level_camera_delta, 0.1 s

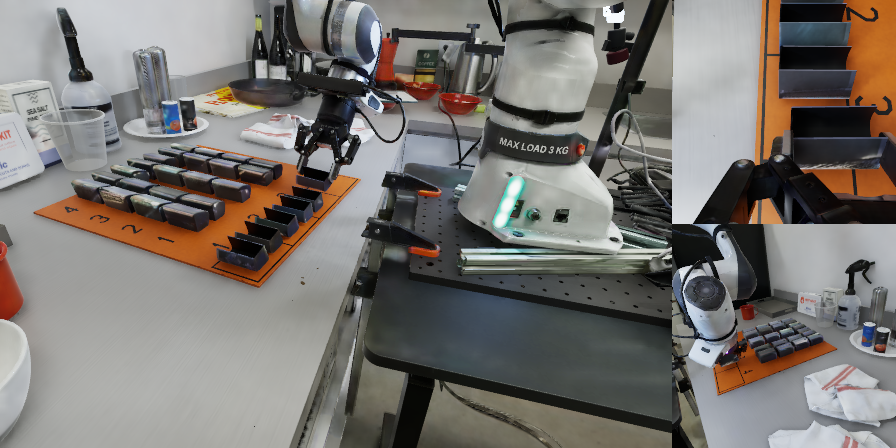R -25 306 734, -26 78 -56, -91 -2 40, 64. Camera 350, 3 50 87, 100 -5 0

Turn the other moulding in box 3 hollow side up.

R502511493479497506488
